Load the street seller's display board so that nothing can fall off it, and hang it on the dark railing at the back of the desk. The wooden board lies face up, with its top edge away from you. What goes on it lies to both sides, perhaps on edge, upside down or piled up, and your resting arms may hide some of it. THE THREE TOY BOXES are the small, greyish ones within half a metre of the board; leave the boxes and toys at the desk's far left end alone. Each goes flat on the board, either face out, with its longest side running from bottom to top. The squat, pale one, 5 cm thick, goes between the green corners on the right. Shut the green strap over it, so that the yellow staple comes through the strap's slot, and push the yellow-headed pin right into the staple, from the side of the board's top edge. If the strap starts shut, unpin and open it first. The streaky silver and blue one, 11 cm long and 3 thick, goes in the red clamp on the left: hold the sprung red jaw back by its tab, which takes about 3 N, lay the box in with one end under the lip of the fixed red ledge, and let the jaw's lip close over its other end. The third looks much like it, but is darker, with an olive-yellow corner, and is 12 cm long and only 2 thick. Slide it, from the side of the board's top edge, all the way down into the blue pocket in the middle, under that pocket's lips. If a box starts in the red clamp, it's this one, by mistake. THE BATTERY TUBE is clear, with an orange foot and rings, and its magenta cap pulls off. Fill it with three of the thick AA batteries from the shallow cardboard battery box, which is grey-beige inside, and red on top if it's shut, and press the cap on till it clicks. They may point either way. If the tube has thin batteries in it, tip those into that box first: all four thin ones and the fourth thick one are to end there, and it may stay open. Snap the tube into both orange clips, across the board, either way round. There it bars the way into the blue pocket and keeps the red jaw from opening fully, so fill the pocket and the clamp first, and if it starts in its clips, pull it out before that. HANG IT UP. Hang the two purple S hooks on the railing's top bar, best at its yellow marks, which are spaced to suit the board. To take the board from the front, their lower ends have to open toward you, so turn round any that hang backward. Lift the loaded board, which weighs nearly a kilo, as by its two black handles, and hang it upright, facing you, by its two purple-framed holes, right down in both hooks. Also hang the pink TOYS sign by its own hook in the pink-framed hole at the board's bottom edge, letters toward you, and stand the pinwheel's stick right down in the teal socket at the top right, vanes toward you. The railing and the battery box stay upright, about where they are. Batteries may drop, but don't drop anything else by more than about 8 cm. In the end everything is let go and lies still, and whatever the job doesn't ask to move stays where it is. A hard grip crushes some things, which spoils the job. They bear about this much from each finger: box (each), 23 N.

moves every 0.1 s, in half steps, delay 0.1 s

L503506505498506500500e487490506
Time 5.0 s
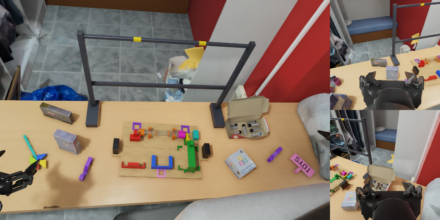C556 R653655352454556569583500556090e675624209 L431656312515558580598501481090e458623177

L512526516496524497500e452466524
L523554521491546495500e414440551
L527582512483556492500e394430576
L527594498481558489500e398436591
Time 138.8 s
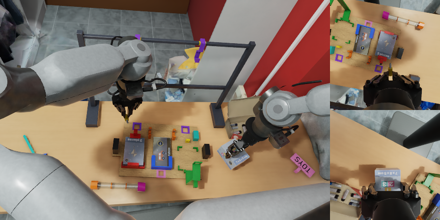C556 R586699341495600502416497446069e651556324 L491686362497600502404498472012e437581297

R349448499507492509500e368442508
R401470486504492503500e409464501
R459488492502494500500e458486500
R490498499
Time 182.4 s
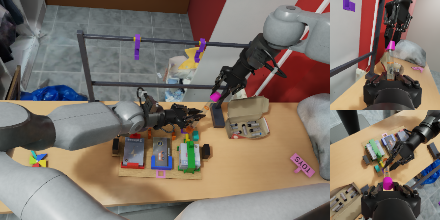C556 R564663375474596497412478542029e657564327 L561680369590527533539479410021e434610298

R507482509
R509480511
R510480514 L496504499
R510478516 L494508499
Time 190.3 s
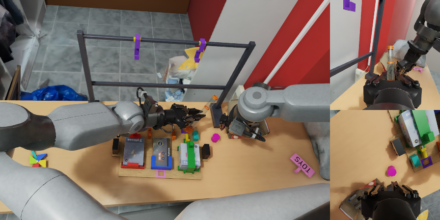C556 R592703370507598517418496558025e667598331 L561680369591527533539479410021e434611298

R570452536483556524500e566528432
R536480519492526511500e528514470
R512500502498506502500
R504504499
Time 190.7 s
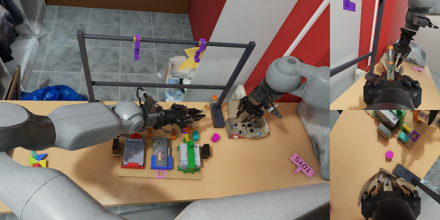C556 R600696375500600509436493576025e678603322 L561680369591527533539479410021e434611298

R503504496
R503504496
R503504496
R502502498
R505510497491504505500e505510497
R511530491475514519500e514532484
R525548491463526535500e527554465
R548552501457538547500e535564448
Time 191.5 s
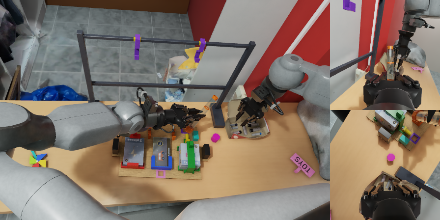C556 R600700373490599497440496580025e679606320 L561680369591527533539479410021e434611298

R567544513463544551500e537558440
R577530525476542543500e532542442
R566518521486530526500e522522459
R533508511495514509500e508508483
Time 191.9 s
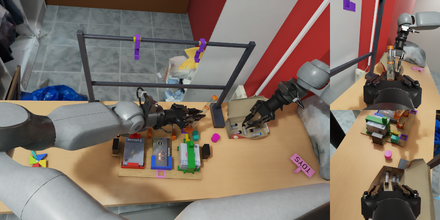C556 R611706376456588482462500593025e685616310 L561680369591527533539479410021e434611298

R508502503
hold
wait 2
R496506499
R490516499
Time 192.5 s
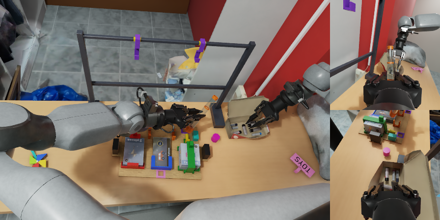C556 R614707376453587483466500594025e686617309 L561680369591527533539479410021e434611298

R487522494
R487524492
R487522492
R487522494500500500500
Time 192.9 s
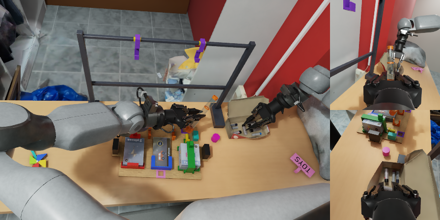C556 R612711376453587483466500594025e685618309 L561680369591527533539479410021e434611298

R487524494
R489524492
R487524492e497494508
R487522492e495494509
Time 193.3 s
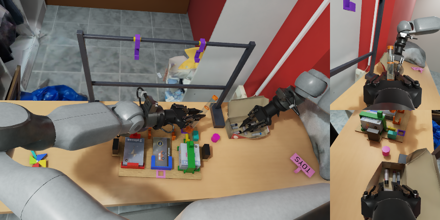C556 R609715375453587484467499594025e685619310 L561680369591527533539479410021e434611298

R487518494500500500500
R484518496
R491512495498500500482
R495506495498500500482
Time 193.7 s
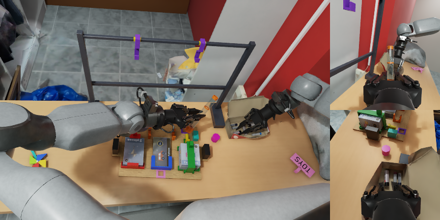C556 R607719374452587484467499594019e684619311 L561680369591527533539479410021e434611298

R498504498500500500489
R500504498500500500494
R501504496500500500494
R503504496500500500494
